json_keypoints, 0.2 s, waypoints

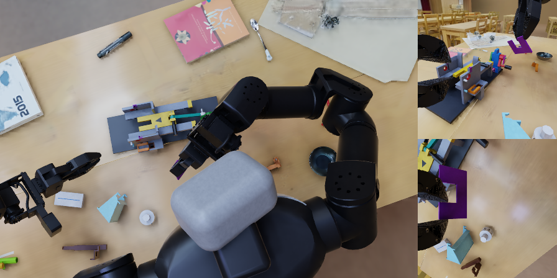R 240 57 210, -3 45 -89, -55 74 39, 28. L 340 259 181, 18 -87 -47, -19 43 -88, 22. Camera 96 24 1403, 15 -6 -99, -35 -94 0
{"right": {"points": [244.5, 3.0, 316.7, 253.5, 39.0, 200.1, 227.2, 74.7, 219.0]}, "left": {"points": [318.3, 362.8, 236.7, 336.4, 268.1, 162.2, 344.3, 249.8, 199.3]}}

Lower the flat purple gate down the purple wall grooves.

{"right": {"points": [244.9, -14.1, 340.8, 262.6, 27.0, 229.0, 247.2, 39.2, 232.9]}, "left": {"points": [318.3, 362.9, 236.7, 336.2, 268.7, 161.3, 344.5, 249.5, 200.1]}}
